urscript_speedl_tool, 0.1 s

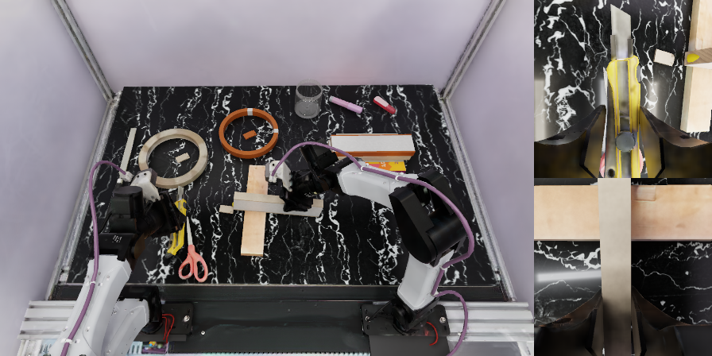R 36 898 465, -71 70 3, 5 1 100, 22. L -247 848 403, 22 66 72, 94 -35 4, 36. Camera 949, -1 85 52, 100 2 0

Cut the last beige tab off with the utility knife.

speedl(in_tool([0.000, 0.000, 0.000, 0.00, 0.00, 0.00]), a=5) # right
rq_move(255) # right
speedl(in_tool([-0.024, -0.080, -0.002, 0.33, -0.04, 0.57]), a=5) # left
rq_move(255) # left
